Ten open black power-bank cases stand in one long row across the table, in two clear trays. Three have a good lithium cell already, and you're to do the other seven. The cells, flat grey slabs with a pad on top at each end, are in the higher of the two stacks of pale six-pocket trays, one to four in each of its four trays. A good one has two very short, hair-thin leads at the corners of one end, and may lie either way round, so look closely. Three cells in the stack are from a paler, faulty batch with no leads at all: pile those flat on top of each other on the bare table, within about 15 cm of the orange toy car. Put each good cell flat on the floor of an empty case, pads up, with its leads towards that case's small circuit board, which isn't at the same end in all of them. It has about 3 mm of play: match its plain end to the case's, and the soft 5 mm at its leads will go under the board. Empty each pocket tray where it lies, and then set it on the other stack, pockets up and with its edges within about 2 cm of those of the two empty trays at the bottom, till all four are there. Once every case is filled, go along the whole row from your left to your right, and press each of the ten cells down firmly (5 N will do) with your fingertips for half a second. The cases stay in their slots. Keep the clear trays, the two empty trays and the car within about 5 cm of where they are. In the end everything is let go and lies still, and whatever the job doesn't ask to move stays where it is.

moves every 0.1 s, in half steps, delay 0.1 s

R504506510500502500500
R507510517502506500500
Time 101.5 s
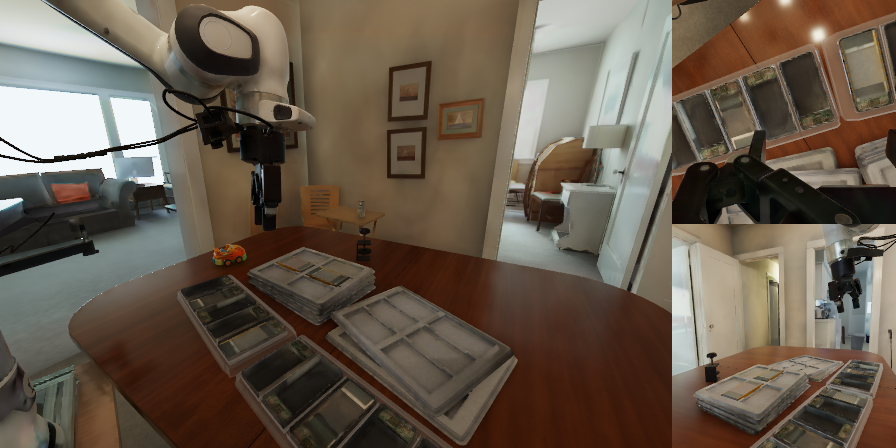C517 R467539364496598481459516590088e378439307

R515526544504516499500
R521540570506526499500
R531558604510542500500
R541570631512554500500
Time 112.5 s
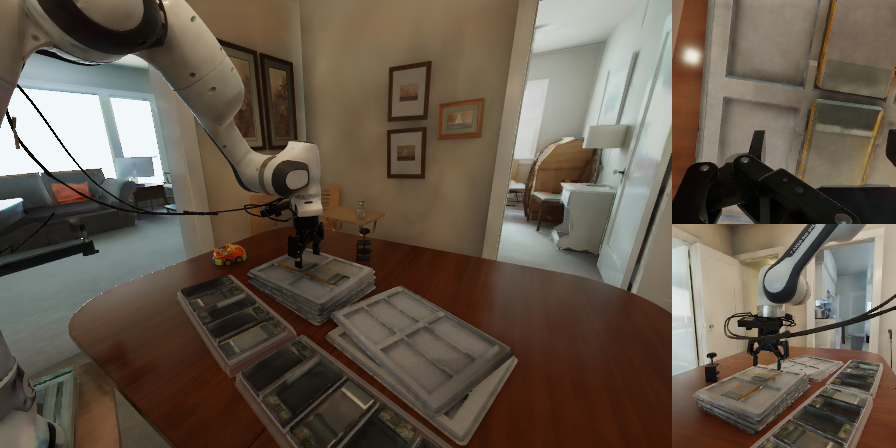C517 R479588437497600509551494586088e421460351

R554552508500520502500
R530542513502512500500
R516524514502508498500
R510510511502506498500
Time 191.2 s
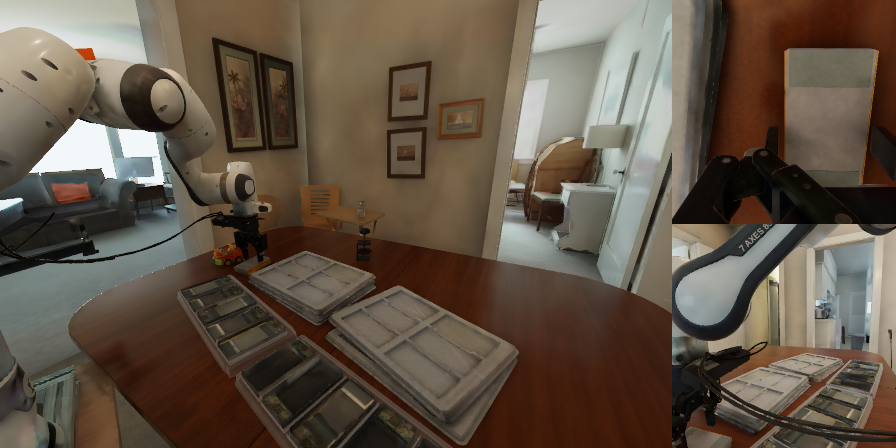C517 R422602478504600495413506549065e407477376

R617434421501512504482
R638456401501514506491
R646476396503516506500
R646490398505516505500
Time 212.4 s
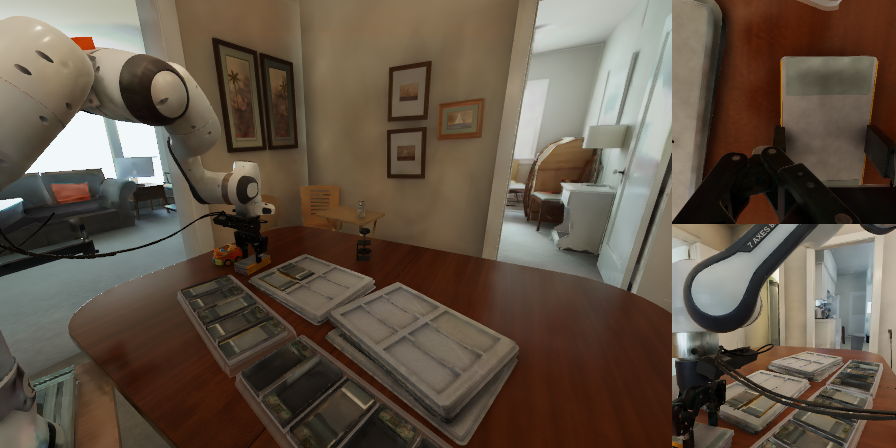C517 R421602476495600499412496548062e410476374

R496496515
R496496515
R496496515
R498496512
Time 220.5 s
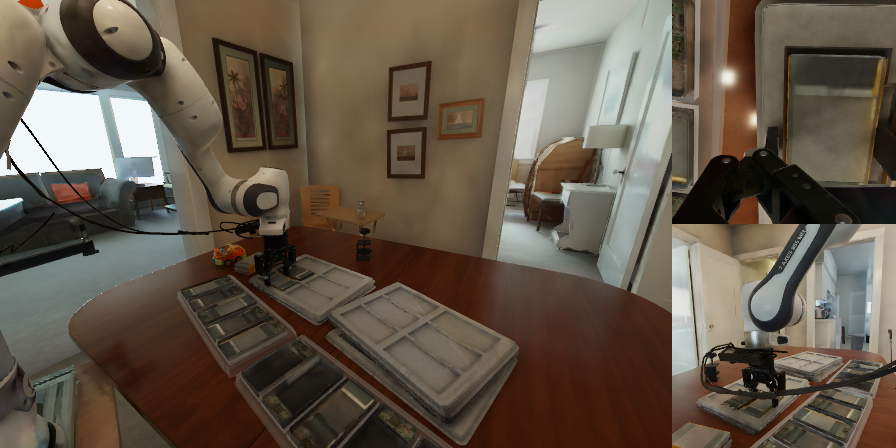C517 R451605441495600497564505577071e408464365

hold
hold
R500500502500500502473
R500500502500500502473
R500500502500500500475
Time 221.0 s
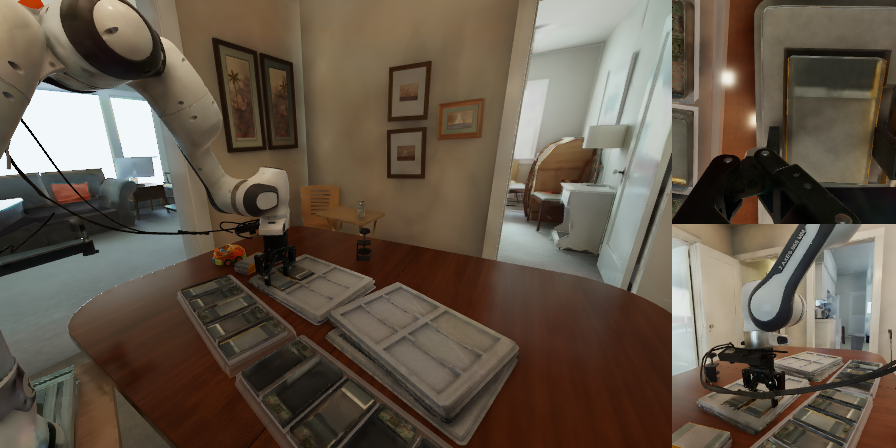C517 R451605441495600498564505576065e408464365

R500504498500500500484
R500502498500500500484
R500502498500500500484
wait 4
R500490498
R500478498
R500458498
R499438496500498500490
R504430473500488500490
R510426446500478500490
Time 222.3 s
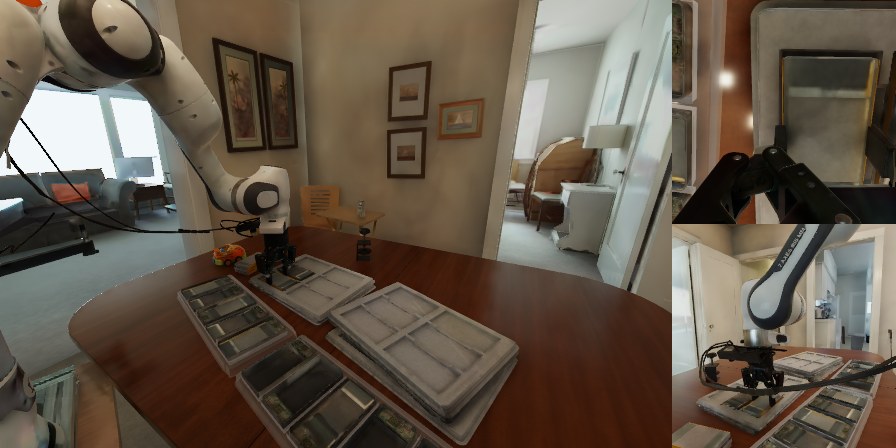C517 R452603442495600498564504577060e408463363

R518436396500458498490
R524446355499440496490
R529456323501420494490
R528462309505406493490
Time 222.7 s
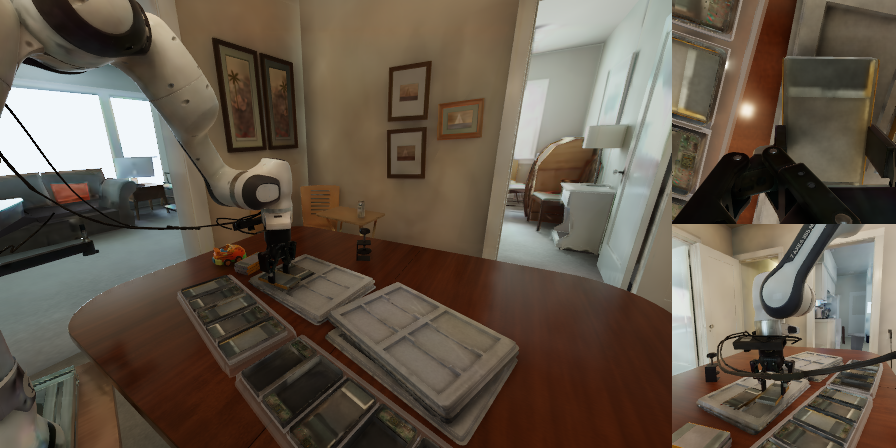C517 R457598428496600498541504591060e408457355

R524464304507396495490
R520464306509390494490
R517464313509390494490
R505466366507420495490
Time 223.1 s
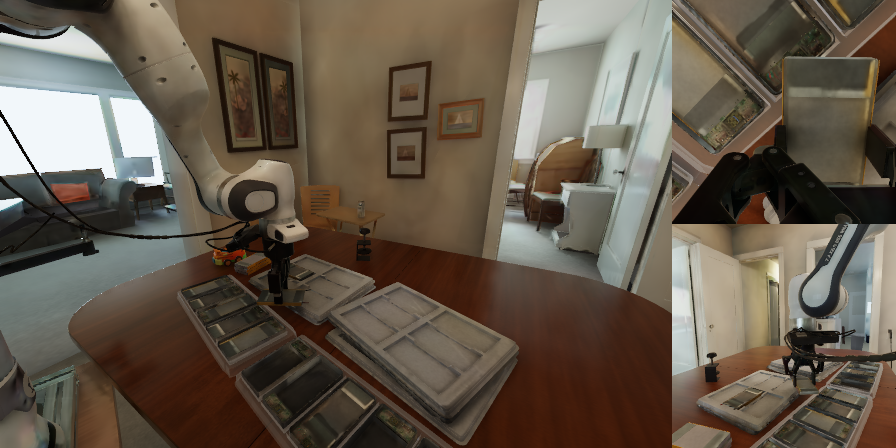C517 R463598404496600499495501600060e409450343

R504466372507422495490
R497468415505442495490
R504472400506438497490
R511474381508432497490
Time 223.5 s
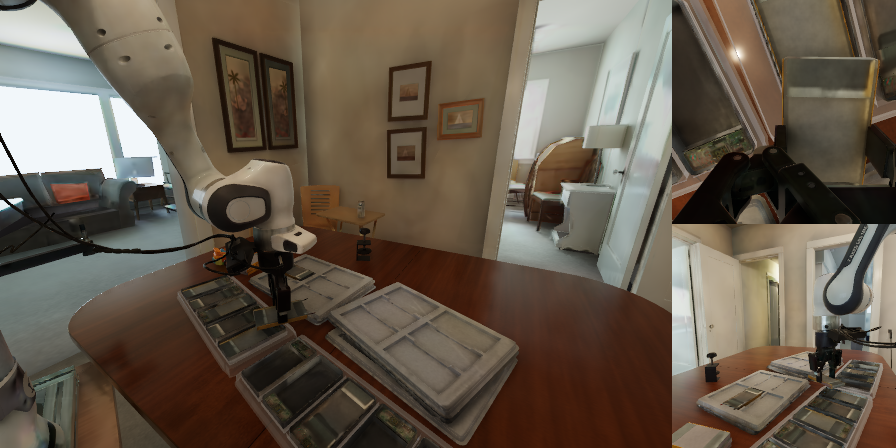C517 R465597386497600500458498591060e408446333

R516482370508436499490
R517488368506444497490
R513498391506464497490
R507508416503480495490
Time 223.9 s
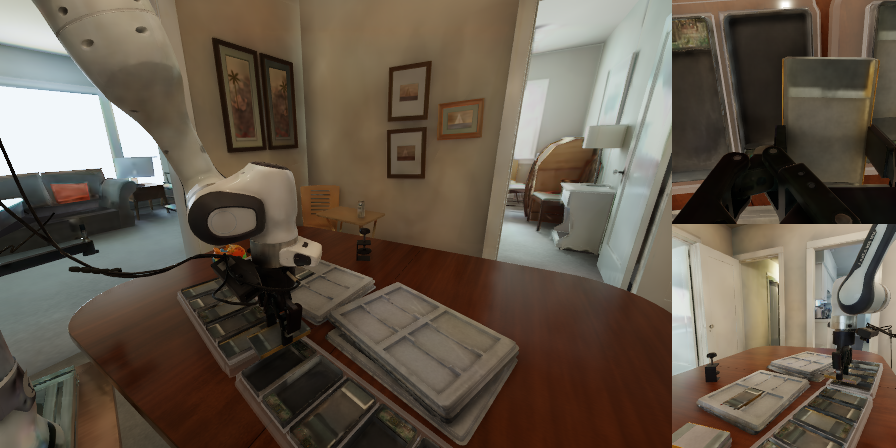C517 R469598367495600501433496574060e408444327

R500512451503490495490
R498512476503496495490
R499506492
hold
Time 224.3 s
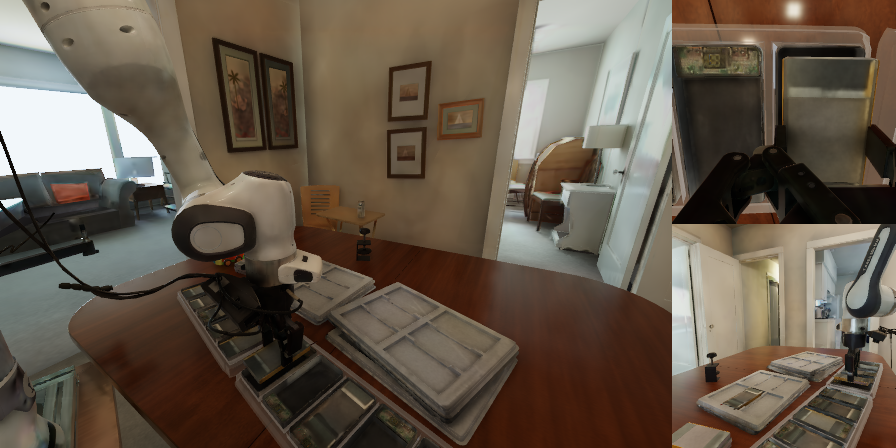C517 R469600359496600502429496570060e409444325

R502496500
R502492500
R500492500
R498492500
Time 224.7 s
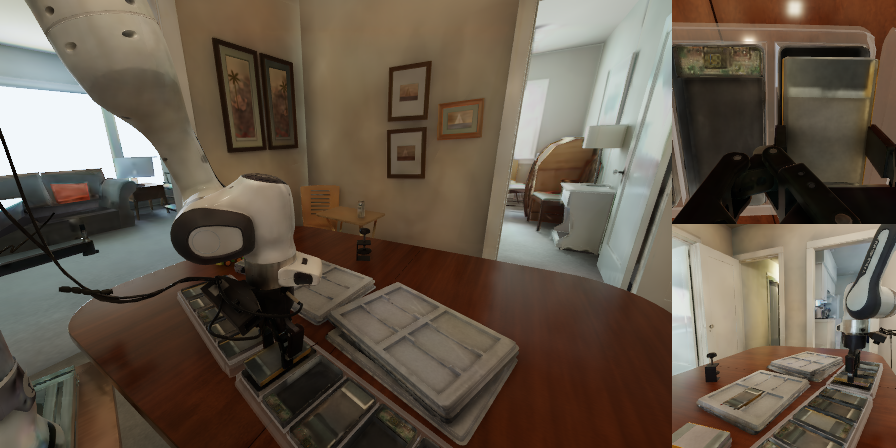C517 R470601359497600503428496570060e409444325

R498494500
R498492500
R498492500
R498494500
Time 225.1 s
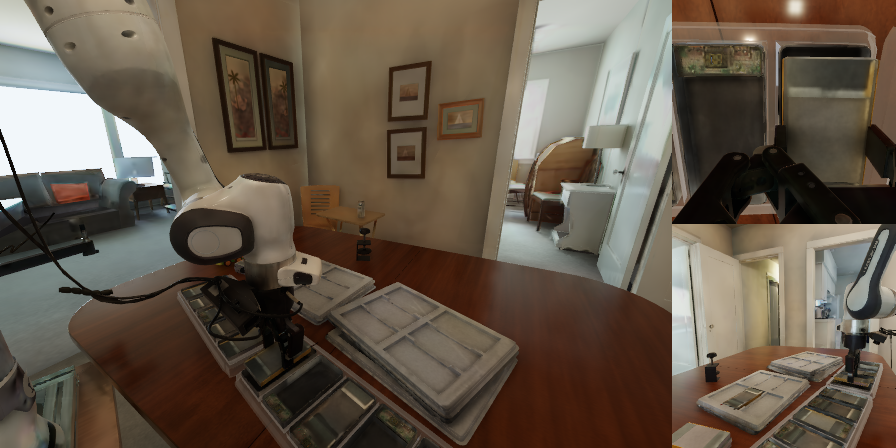C517 R470601359497600503428496570060e409444325

R498496500
R498498498
hold
hold
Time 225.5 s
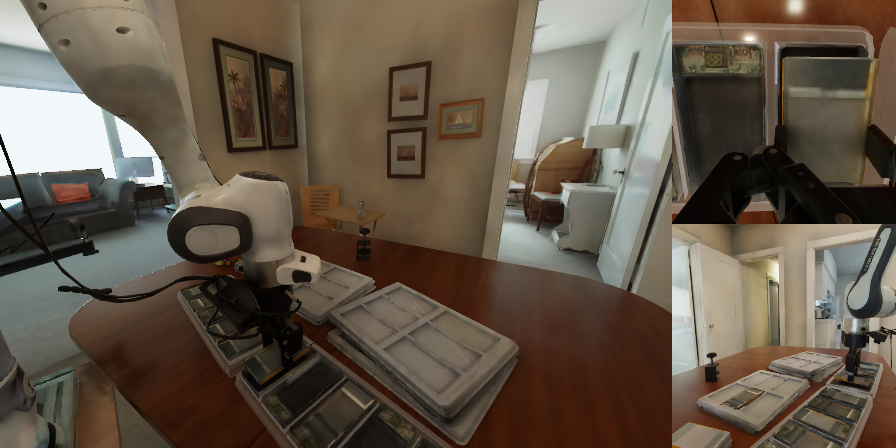C517 R470600359498600503428496570060e408444325

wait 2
R498510500498498502490
R496516503
R496518503
R496524503
R499530504
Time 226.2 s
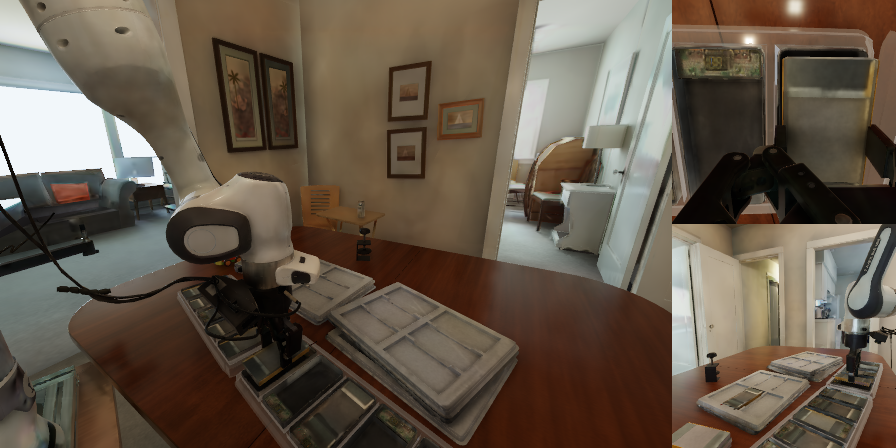C517 R469601358497600503428496569060e408444325

R501528504
R503524506
R505518507
R505514507
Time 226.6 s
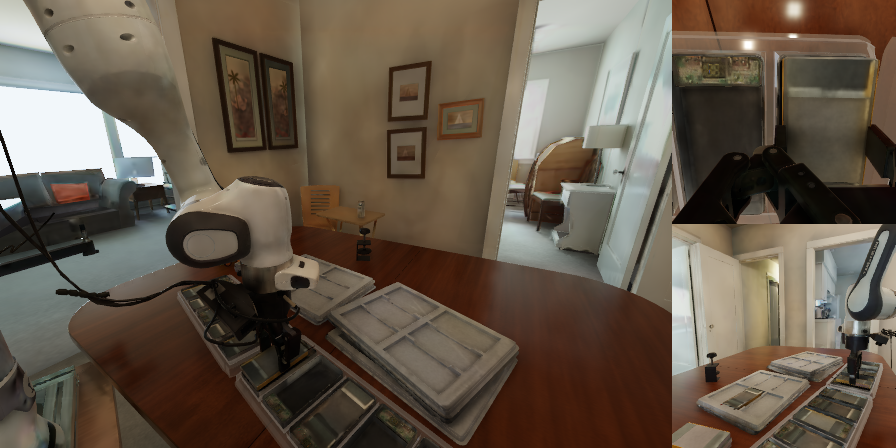C517 R468602358496600503428495569060e410444326

R505510505
R505510503
R506508499
R505504495
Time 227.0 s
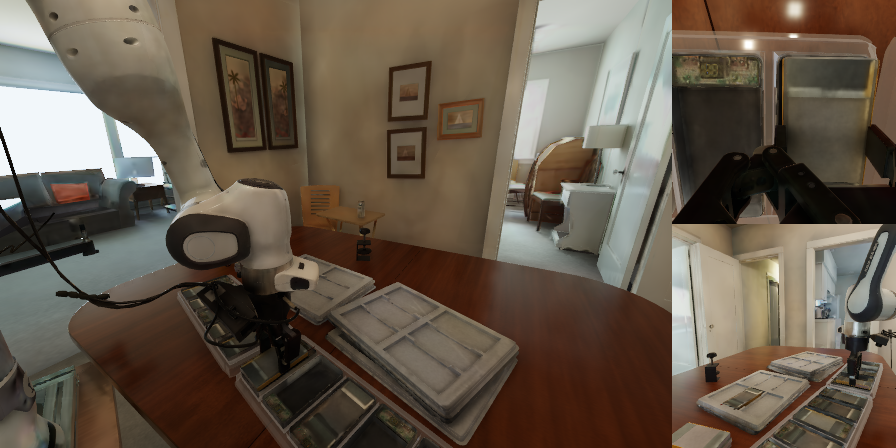C517 R468603358497600503428496569060e410445326

R506504497
R506504497
R506504497
R506504497
R506504497
R506504497
R506502497
R506502497
R504500497
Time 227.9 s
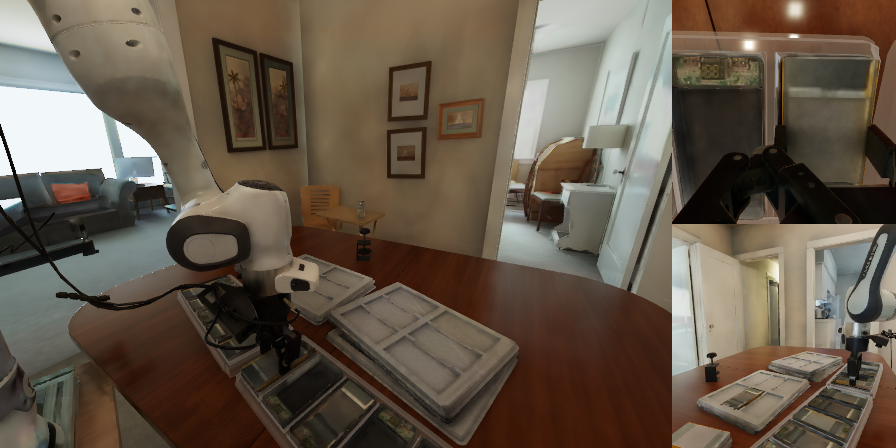C517 R468604358497600503428496569060e411445326

hold
hold
hold
hold
R498500502500500500514
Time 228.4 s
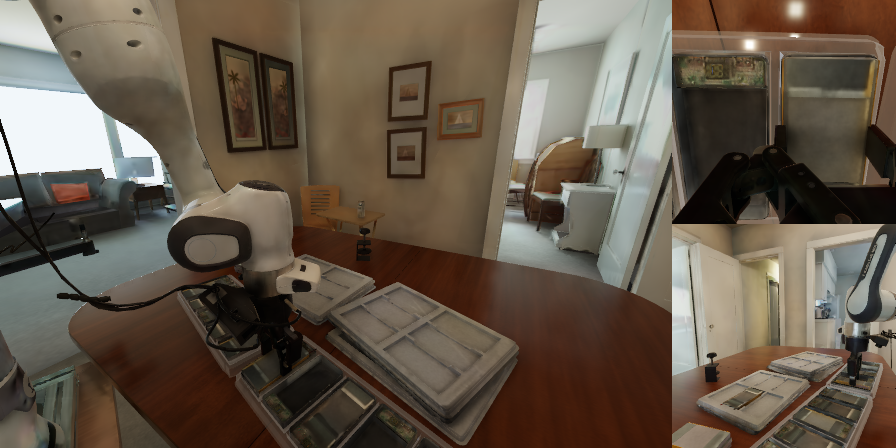C517 R469604357497600503428496569060e411445326

R498500500500500500511
R500500500500500500511
hold
hold
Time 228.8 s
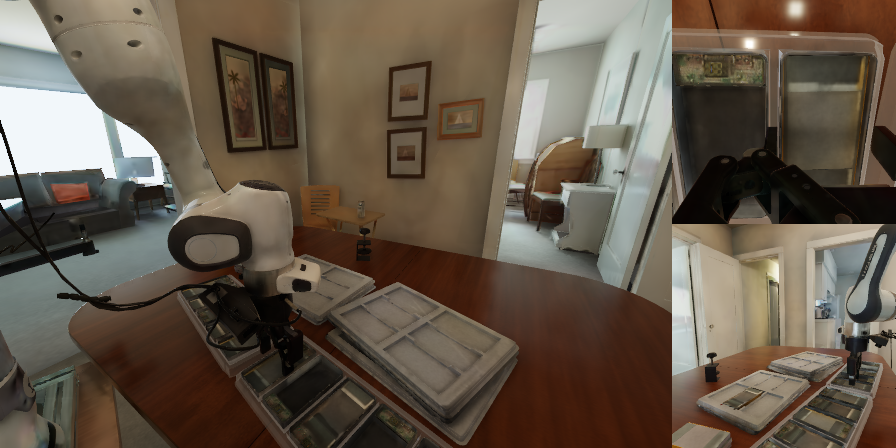C517 R469604358497600503428496569071e411445326

hold
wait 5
R497490505500504500517
R497480509500506500517
R494470539498518500516
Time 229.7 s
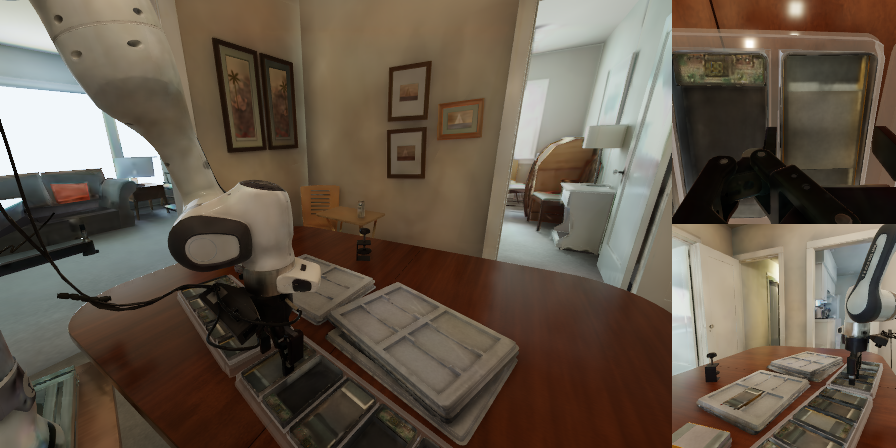C517 R469604358497600503428496569077e411445326

R493460572498528500506
R488460617498544500500
R483464650498558500500
R480476669496570501500
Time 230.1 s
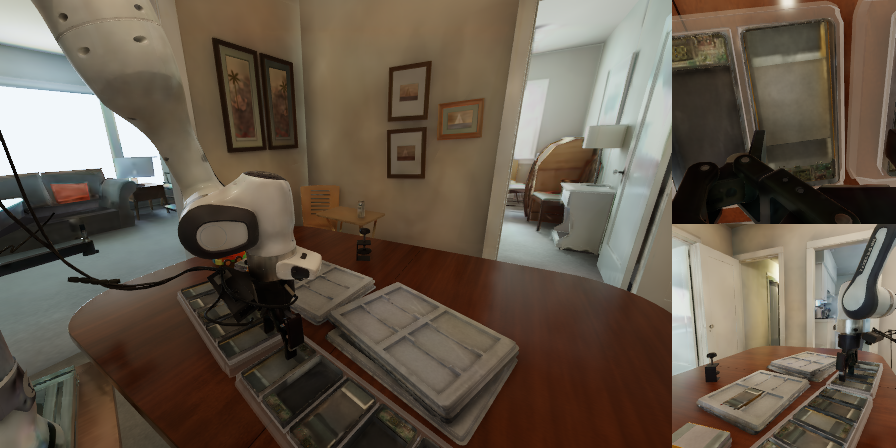C517 R469600368498600503440496580088e409445328

R483488673494580501500
R487500674490586502500
R493510671490592504500
R499514670488594504500
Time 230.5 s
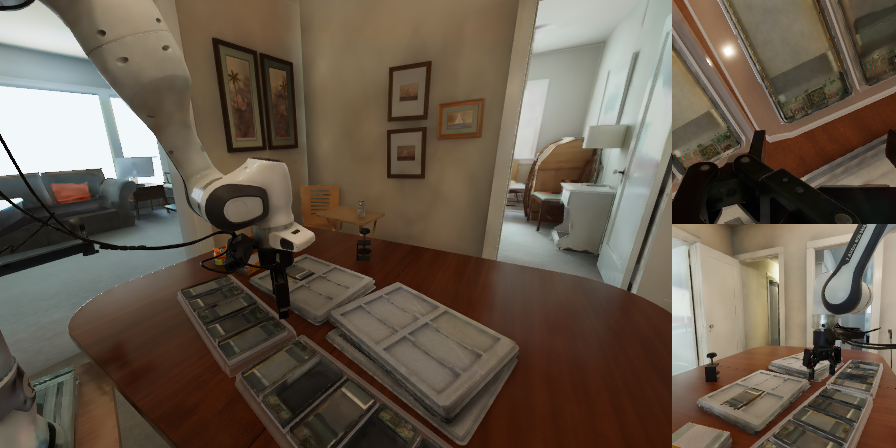C517 R465596394499600504476496597088e408447336

R503516670488594504500
R505516671488592504500
R505516673488590504500
R503516672488582504500
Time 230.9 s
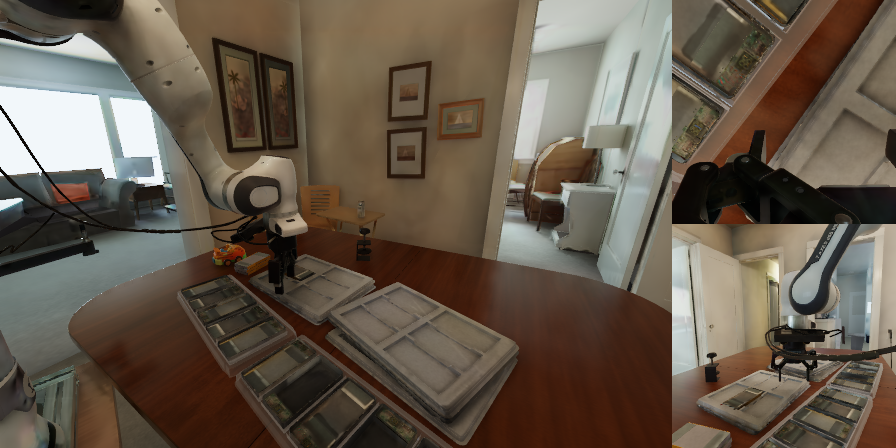C517 R463596419498600502522498597088e409453349

R502516668490576504500
R502524654490560502500
R504528637492548501500
R503538611492532501500
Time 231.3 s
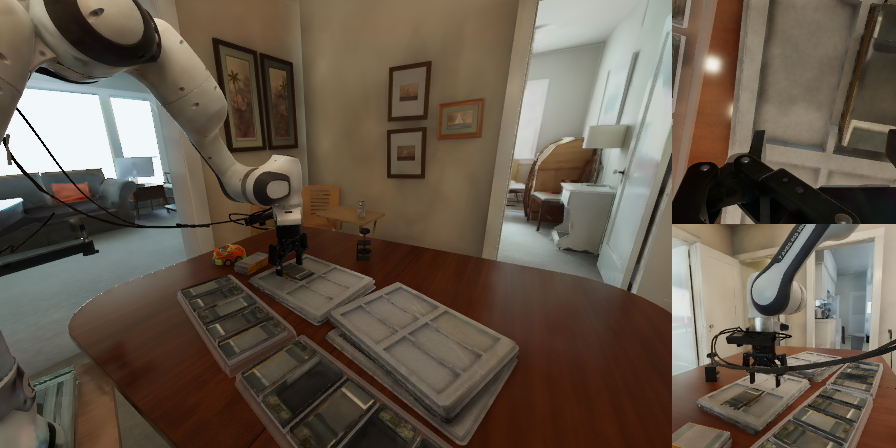C517 R462597443496600501555501584088e410462362

R504546588494520501500
R505542558494512499500
R504538536496506499500
R501522522496504499500
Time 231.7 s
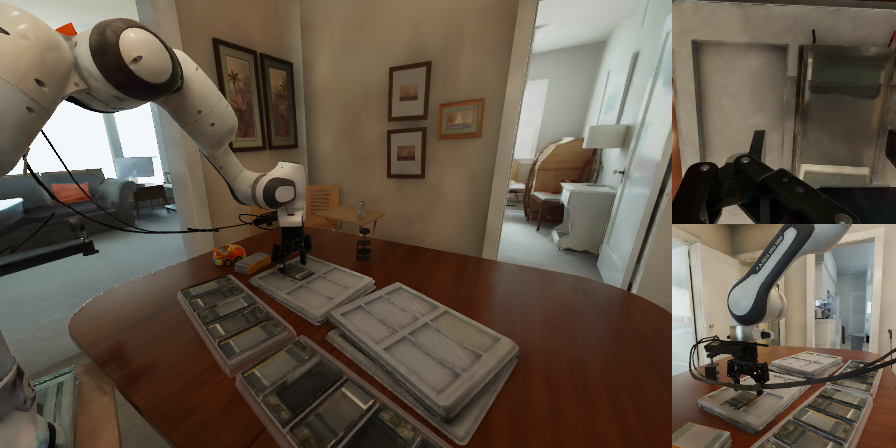C517 R462603454495600500562503578088e411471370

R498508514
R498500512
R495496509
R495496507
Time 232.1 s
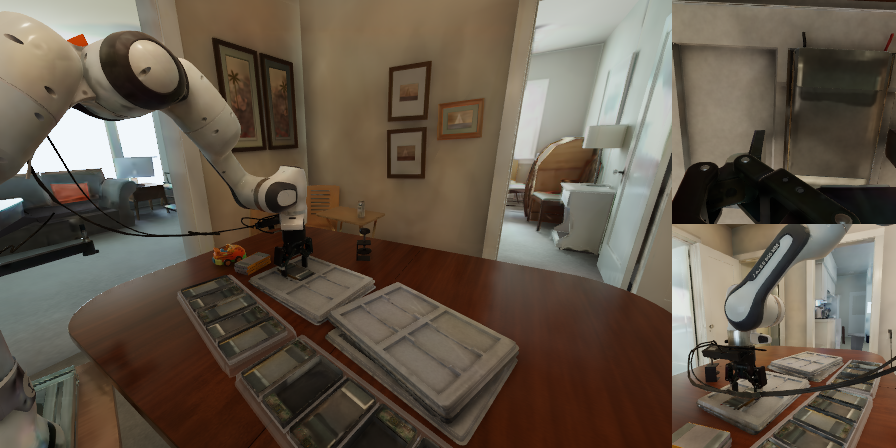C517 R463605456496600500562503578088e412474372

R495498505496504501500
R495500505
R497500505
hold
